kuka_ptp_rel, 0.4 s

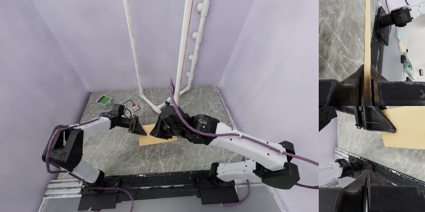R joints 64 70 75 -44 11 64, 157 6 286, 52 59 -62, 10 -76 -64, 0. L joints -18 94 51 -15 72 -4, 231 61 144, -14 -96 -25, -52 -14 84, 8. Camera -116 -27 809, 63 -1 -78, -5 -100 -3

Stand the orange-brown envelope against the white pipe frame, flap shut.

L: PTP_REL {A1 -5.56, A2 4.03, A3 0.69, A4 11.22, A5 -5.24, A6 7.40}
L: GRIP(0.0)
